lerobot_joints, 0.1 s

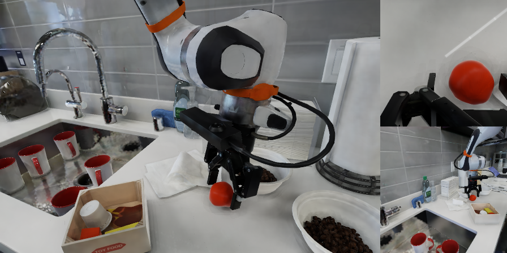R joints -17 18 -13 -133 7 137 0, 397 -228 34, -21 13 -97, 58 81 -2, 79. Camera 63 -337 358, 80 43 -42, 45 -89 -5
{"j1.pos": -17.1, "j2.pos": 18.2, "j3.pos": -12.7, "j4.pos": -132.5, "j5.pos": 6.6, "j6.pos": 136.5, "j7.pos": -0.3, "grip.pos": 90}

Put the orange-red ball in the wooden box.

{"j1.pos": -17.6, "j2.pos": 19.2, "j3.pos": -12.0, "j4.pos": -132.3, "j5.pos": 8.3, "j6.pos": 137.4, "j7.pos": -1.4, "grip.pos": 89}
